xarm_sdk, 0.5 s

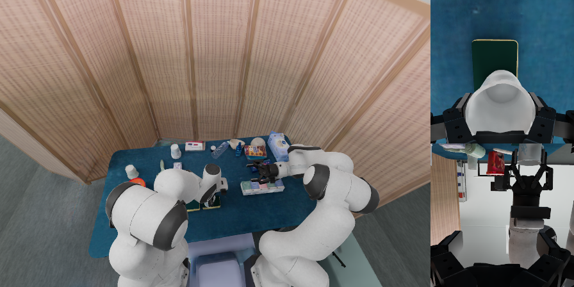R 442 -177 233, -10 99 0, -99 -10 0, 85. L 350 52 96, -1 4 -100, -99 -11 1, 62. Camera -81 59 1148, 63 -4 -78, -3 -100 3
right.set_servo_cartesian([442.1, -177.3, 233.0, -154.4, 89.8, -58.5])
right.set_gripper_position(850)
left.set_servo_cartesian([350.0, 52.3, 95.8, 179.5, 2.5, -83.7])
left.set_gripper_position(617)

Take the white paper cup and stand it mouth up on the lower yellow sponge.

right.set_servo_cartesian([442.1, -178.7, 232.3, 14.3, 89.7, 110.4])
right.set_gripper_position(848)
left.set_servo_cartesian([357.9, 37.9, 98.0, 179.9, -0.1, -83.9])
left.set_gripper_position(620)
